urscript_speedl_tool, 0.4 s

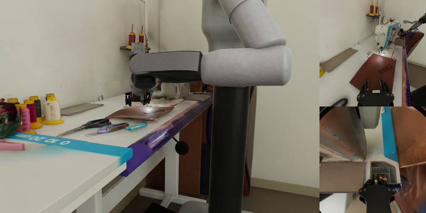R 266 198 1596, -51 83 22, 38 0 92, 7. L -82 165 951, -13 50 86, 99 0 15, 43. Camera 224, 0 19 98, 100 0 0

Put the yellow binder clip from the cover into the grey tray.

speedl(in_tool([-0.012, 0.001, 0.018, 0.00, 0.00, 0.00]), a=5) # right
rq_move(255) # right
speedl(in_tool([0.000, 0.000, 0.000, 0.00, 0.00, 0.00]), a=5) # left
rq_move(96) # left
